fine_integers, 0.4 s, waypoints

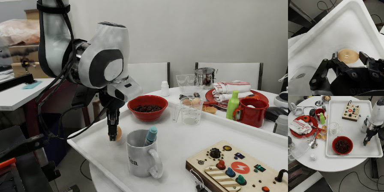R 422 134 43, -1 21 -98, 56 81 16, 63. Camera 159 -364 396, 58 72 -39, 76 -65 -6
42207,13368,4282,-8986,-29180,-2981,6264

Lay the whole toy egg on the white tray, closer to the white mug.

43394,13837,3270,-8309,-29521,-3136,2299
